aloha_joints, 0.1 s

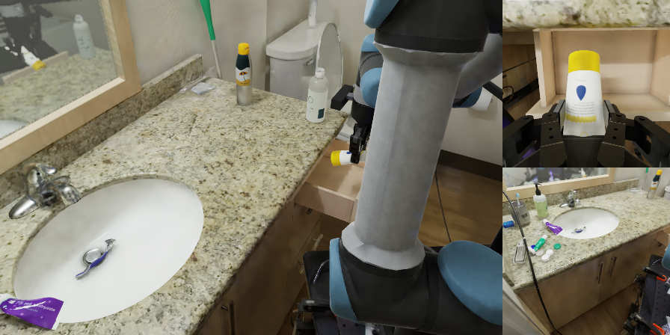R joints -284 -77 120 -132 -90 -71, 499 15 23, -1 0 -100, 84 -55 0, 44. Camera -321 338 631, 78 -4 -62, -5 -100 0
[-4.952, -1.350, 2.093, -2.311, -1.573, -1.231, 0.52]

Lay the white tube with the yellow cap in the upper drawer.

[-4.948, -1.318, 2.106, -2.355, -1.573, -1.228, 0.05]
